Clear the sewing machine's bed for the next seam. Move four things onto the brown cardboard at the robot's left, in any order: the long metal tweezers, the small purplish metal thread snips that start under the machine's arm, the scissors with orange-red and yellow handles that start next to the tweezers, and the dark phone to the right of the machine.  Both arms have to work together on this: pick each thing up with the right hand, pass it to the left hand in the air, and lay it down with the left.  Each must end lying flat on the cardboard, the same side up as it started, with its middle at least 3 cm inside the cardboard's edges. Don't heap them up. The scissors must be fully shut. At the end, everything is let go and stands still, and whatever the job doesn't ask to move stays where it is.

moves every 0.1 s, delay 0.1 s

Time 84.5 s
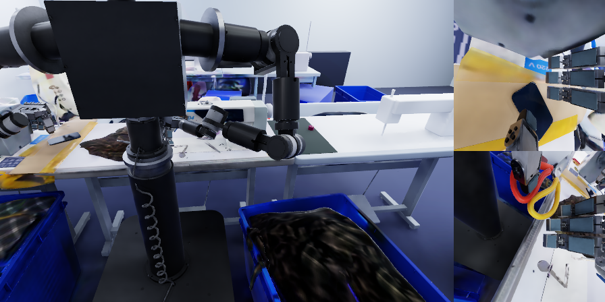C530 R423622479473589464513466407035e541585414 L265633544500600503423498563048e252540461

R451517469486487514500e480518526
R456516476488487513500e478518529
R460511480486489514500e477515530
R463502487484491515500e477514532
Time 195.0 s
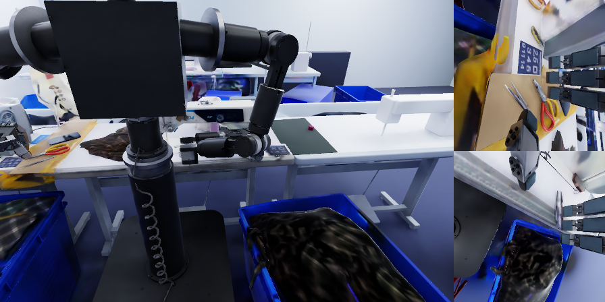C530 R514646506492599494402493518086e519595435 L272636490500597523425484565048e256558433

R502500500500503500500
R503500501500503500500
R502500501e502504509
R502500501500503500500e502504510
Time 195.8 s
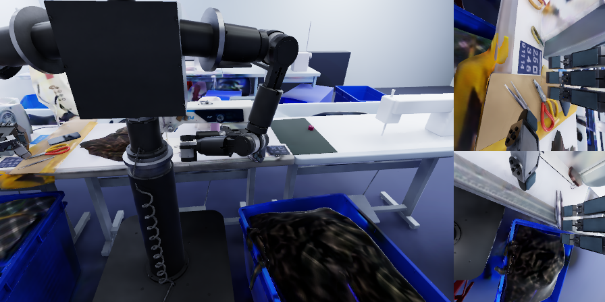C530 R516646506492599494404493526086e518596439 L272636490500597523425484565048e256558433

R502500501500502500500
hold
Re502502504
Re502502504
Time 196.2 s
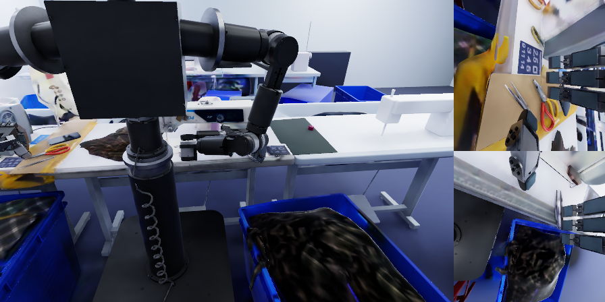C530 R517646506491599494404493528086e518596440 L272636490500597523425484565048e256558433

hold
hold
hold
R501500499500503500500
R502500499500505500500
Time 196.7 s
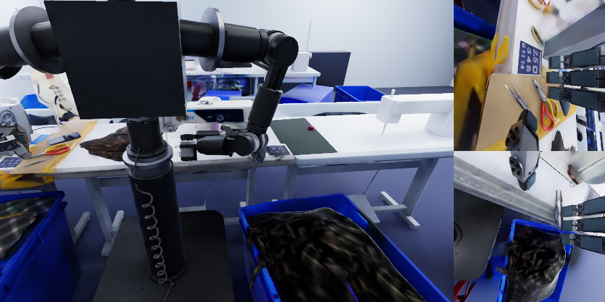C530 R517646506491599494405493529086e518597441 L272636490500597523425484565048e256558433

R501500499500506500500
R501500498500507500500
R501500498500506500500
R501500499500505500500
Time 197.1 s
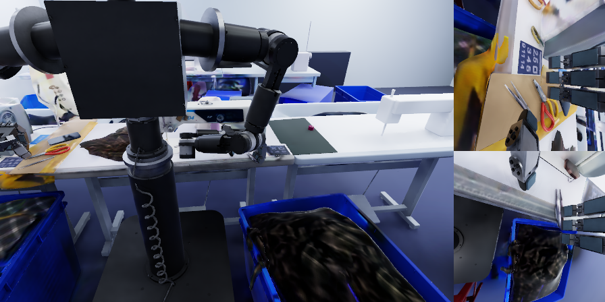C530 R518646506491600495408493537086e515596444 L272636490500597523425484565048e256558433

R501500499500506500500
R501500499500505500500
R501500499499504500500
R501500499500504500500
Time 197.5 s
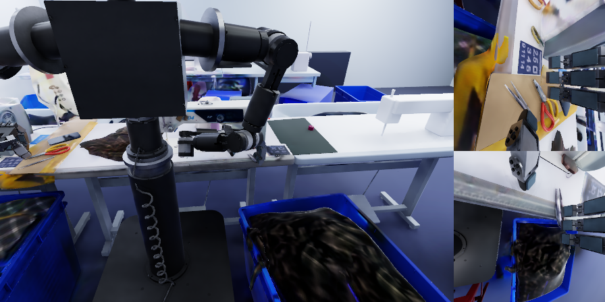C530 R519646505491600496411494544086e512596446 L272636490500597523425484565048e256558433

hold
hold
hold
hold
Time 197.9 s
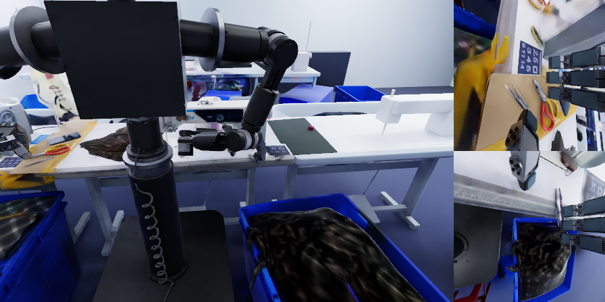C530 R519646505491600497412493547086e512596447 L272636490500597523425484565048e256558433

R501500500499500500500
R501500499498501500500
R501500498498502500500
R501500498498503500500
R501500498497503500500
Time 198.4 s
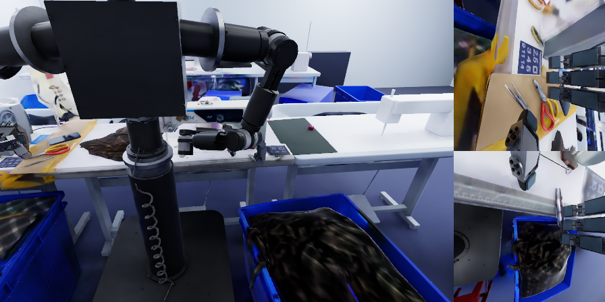C530 R519646505491599495413494548086e511596447 L272636490500597523425484565048e256558433

R500500499497502500500
R500500500
hold
hold
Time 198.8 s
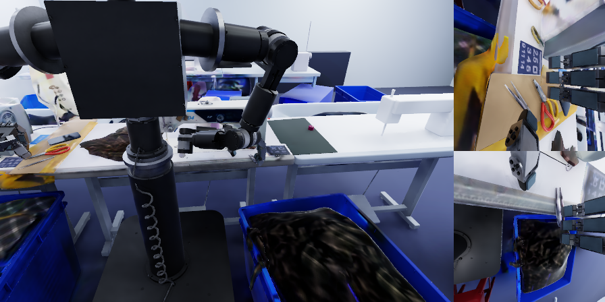C530 R519646504491599492414496551086e510596449 L272636490500597523425484565048e256558433

hold
R500498499
R500495499
R500491500
R501487501
R501485501501500499486
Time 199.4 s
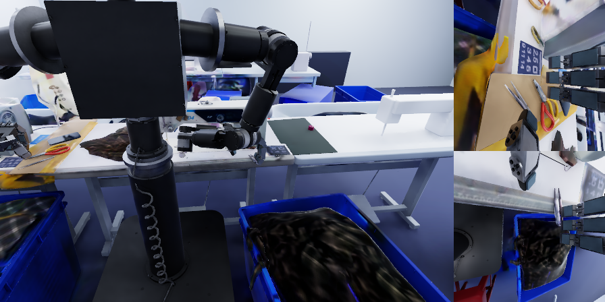C530 R519643504490599491414496551086e510596448 L272636490500597523425484565048e256558433

R500484500501500499486
R500485500500500500491
R500487501500500500487e496497495
R500490501501500500493e495497494
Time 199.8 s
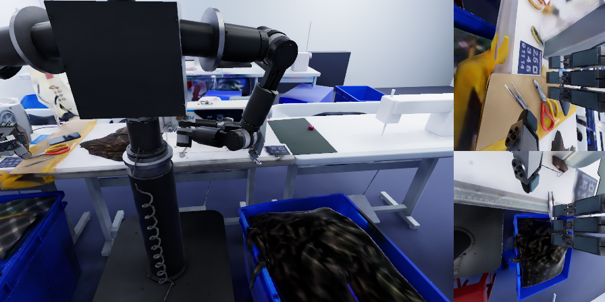C530 R519637504491599491414497551059e510596448 L272636490500597523425484565048e256558433

R500491500501500500491
R500495500
hold
hold
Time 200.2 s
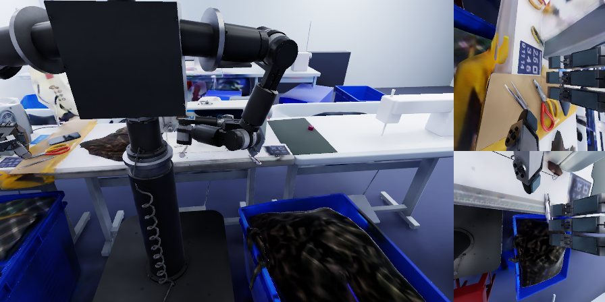C530 R519634504491599492414496551051e510596447 L272636490500597523425484565048e256558433

hold
R503501502501499499500e504501499
R511503505505496496500e513504495
R520505509510490492500e527507489
R526506510514485490500e539508484
R528506509516480489500e549506481
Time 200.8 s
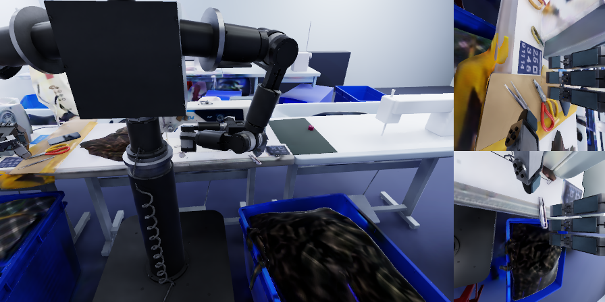C530 R525636507499600503409498542051e518597443 L272636490500597523425484565048e256558433

R526507506515476489500e556503480
R520508500513472490500e560498479
R514510493511470493500e561492480
R510512486508470496500e560488482
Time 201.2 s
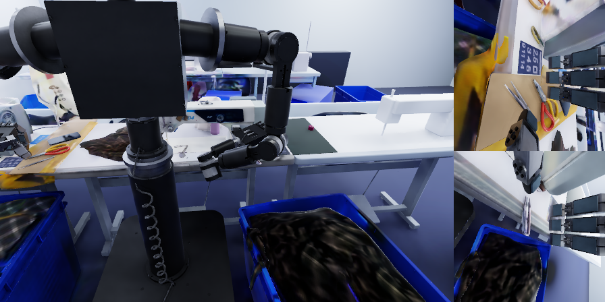C530 R534639509506596527400505505051e541597435 L272636490500597523425484565048e256558433

R507513480504472498500e554485486
R505512477501476499500e546484489
R504509479499482500500e535486493
R503506486499489500500e522490496
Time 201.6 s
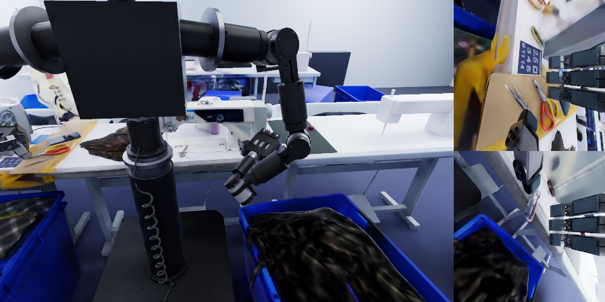C530 R536643501496594534406507468051e562592429 L272636490500597523425484565048e256558433

R502502495499496500500e508496498
hold
hold
hold
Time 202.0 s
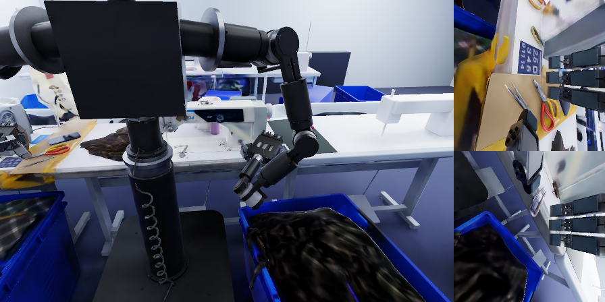C530 R537644498493594532408507461051e567590429 L272636490500597523425484565048e256558433

hold
R502503501501499500500
R504506502501498500500
R504505502
R503504502500498500500
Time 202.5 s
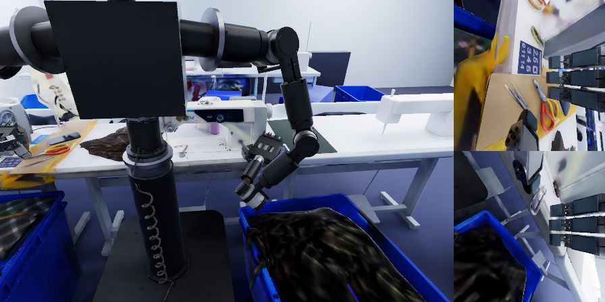C530 R538646499493594533409507460051e567590429 L272636490500597523425484565048e256558433

R503505502
R504505501
R503504501500499500500
R502502501
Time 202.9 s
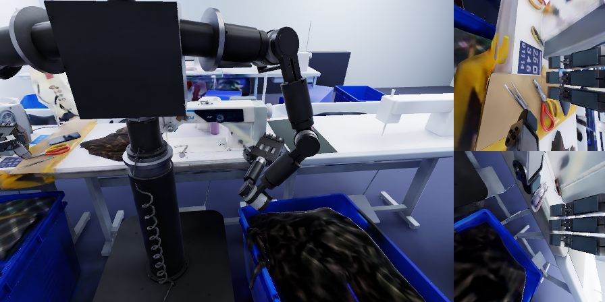C530 R539647499492594533410507458051e568590429 L272636490500597523425484565048e256558433

R501502500
R500504500
R500504500
R500503500
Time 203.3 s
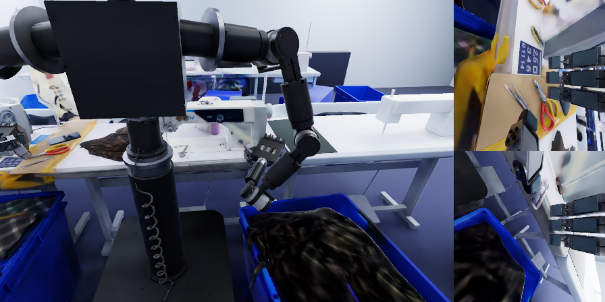C530 R540649500492594533410508457051e568590430 L272636490500597523425484565048e256558433

R500503500500500500483
R500502500500500500483
R500502500
R500503501
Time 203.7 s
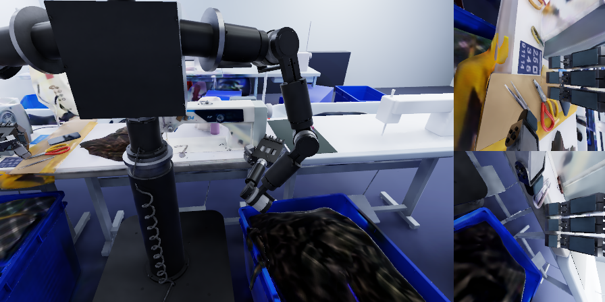C530 R540650500492594533410508457034e567590430 L272636490500597523425484565048e256558433

R500503501
R500502500
R500502500
R500503500
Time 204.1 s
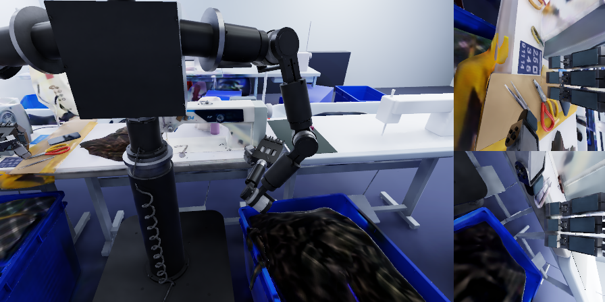C530 R540650500492594534410508457033e566590430 L272636490500597523425484565048e256558433

R500503500
R500503500
R500503500
R500502500
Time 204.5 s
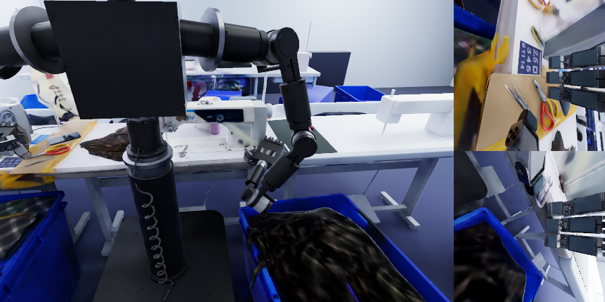C530 R540651500492594534410507457033e566591430 L272636490500597523425484565048e256558433

R501502500
R501502500
hold
hold
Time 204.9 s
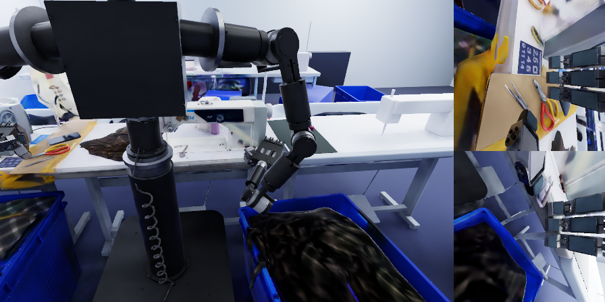C530 R540652500491594534410507457033e566591430 L272636490500597523425484565048e256558433

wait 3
R501501500498500500493
R501501500498499500493
R501500500499499500496
R501500500499500500495
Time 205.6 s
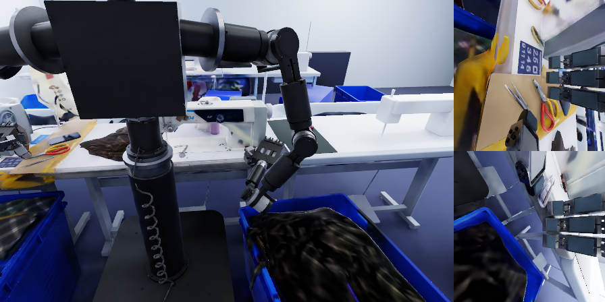C530 R540652500491594532410506456023e566591430 L272636490500597523425484565048e256558433

R501500500499500500496
R501499500500500500495
R501500500500500500496
R500500500500500500495
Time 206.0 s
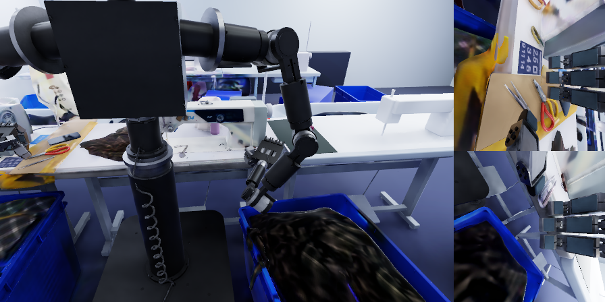C530 R540652500491594532410506456011e567590430 L272636490500597523425484565048e256558433

R500500500500500500508
hold
hold
hold
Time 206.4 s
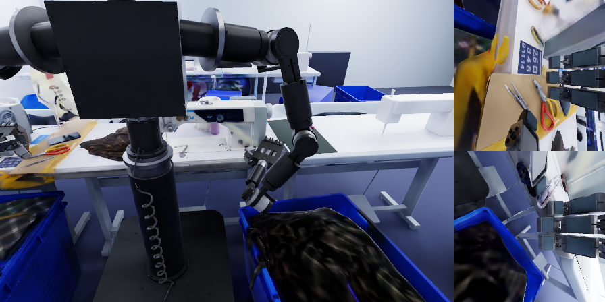C530 R540652500491594532410506456011e567590430 L272636490500597523425484565048e256558433

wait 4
R500498500
R500497500
R500494500
R500491500
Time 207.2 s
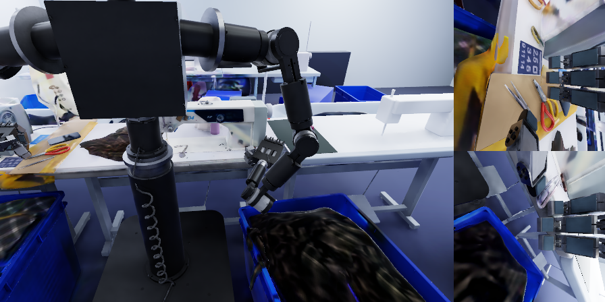C530 R540652500491595531410506457011e568590430 L272636490500597523425484565048e256558433

R500488502
R500486504
R500484507
R499483509
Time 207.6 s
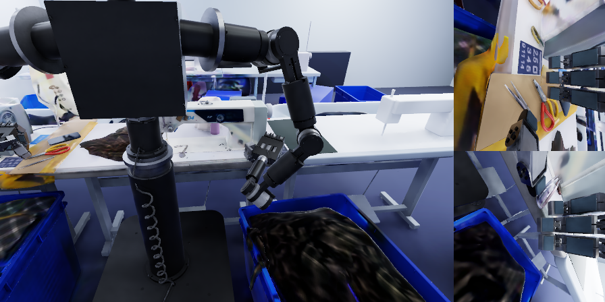C530 R540646501491595531410506457011e571589430 L272636490500597523425484565048e256558433

R499491505
R500498501
hold
hold
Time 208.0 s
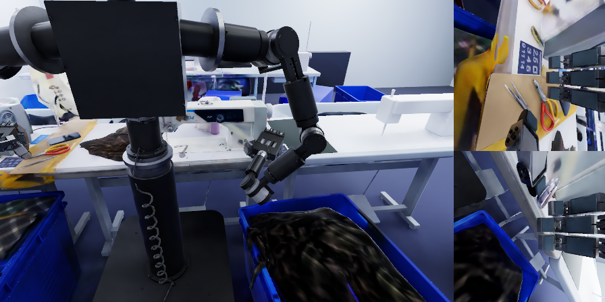C530 R540643503491594532410506456011e573588431 L272636490500597523425484565048e256558433

R493500501499498500500e500500500
R472501501498491501500e499501501
R446499500497483502500e498502501
R424496496497476502500e497503502
R408491488498470501500e496503502
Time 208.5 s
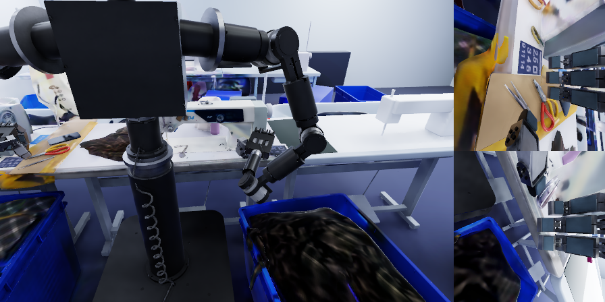C530 R524643503486596526419504441011e573588431 L272636490500597523425484565048e256558433

R403486478500467498500e495503502
R403481468502466496500e495504502
R409477460505467495500e495504503
R422477457507469495500e495504503
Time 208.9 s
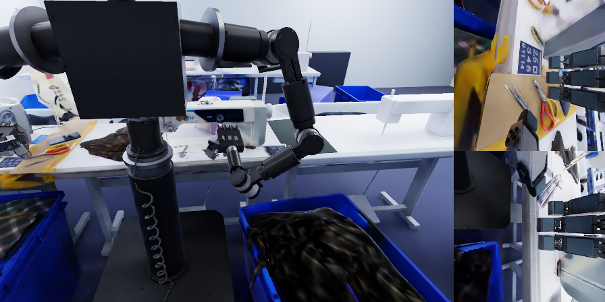C530 R484637492479596517456507410011e571590432 L272636490500597523425484565048e256558433

R439479460507475495500e497503502
R458484467506482495500e497502501
R477490480504489498500e498501501
R491496492502496499500e499501501
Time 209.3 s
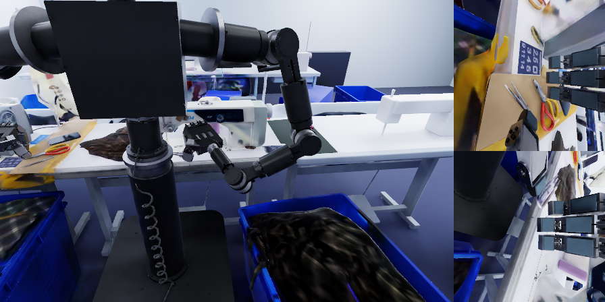C530 R460629476480596519490517402011e570591433 L272636490500597523425484565048e256558433

hold
hold
hold
hold
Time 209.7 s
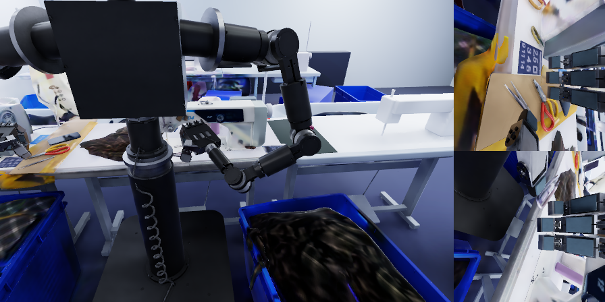C530 R459629475481596520492518402011e568592434 L272636490500597523425484565048e256558433

R492501502500498501500e496503503
R470505507500494503500e483511510
R443509513501490504500e465519518
R420510520501486504500e450524527
R407509524500484503500e440523536
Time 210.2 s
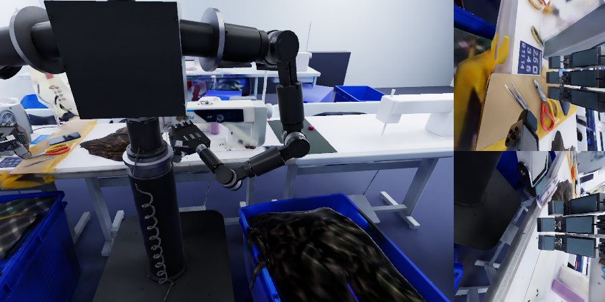C530 R442632479474595517502518402011e559596440 L272636490500597523425484565048e256558433

R400505528499483502500e432518543
R401500529497482500500e430509546
R408493529497484498500e432500547
R419489529497486497500e436493545
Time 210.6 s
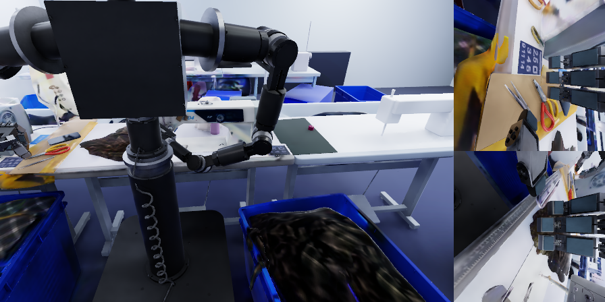C530 R400634490469595505526514405012e532603457 L272636490500597523425484565048e256558433

R435488525497489497500e447488538
R452485518498492497500e460487528
R473490511499496497500e476491516
R491496505e491496506
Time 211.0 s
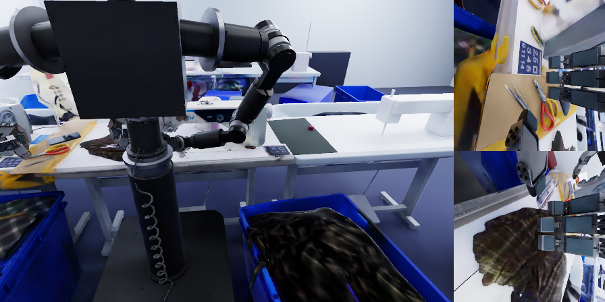C530 R376629499473596497541508409012e511599471 L272636490500597523425484565048e256558433

R498499500
hold
hold
hold
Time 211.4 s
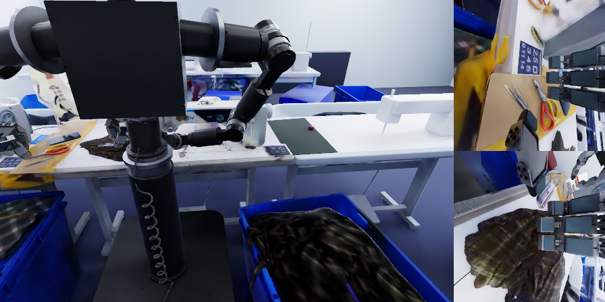C530 R374629500473596496541508409012e509598472 L272636490500597523425484565048e257558432

L511503499500501499500e502503498
L540510497499504495500e509514491
L577513498500507491500e518526485
L611507503503511487500e528537484
L634492509507514484500e537544487
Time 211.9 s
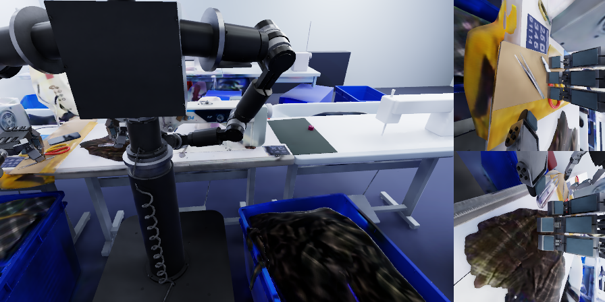C530 R374629500473596496541508409012e509598472 L295640489509597523430490571048e262565429

L642472515511515484500e543545493
L632455516513514486500e544541500
L604450513513512489500e537531504
L560464508510507493500e523518504
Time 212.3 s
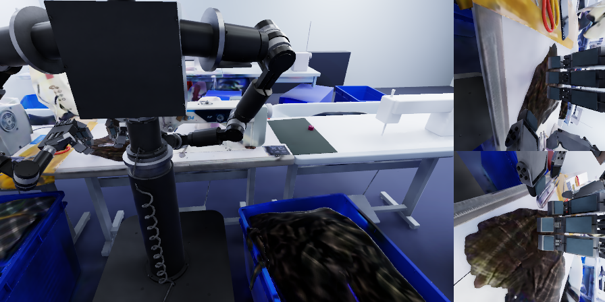C530 R374629500474596496541508409011e509598472 L351628494535588532444492583048e277582426

L523485503504502497500e510508502
L504497501
hold
hold
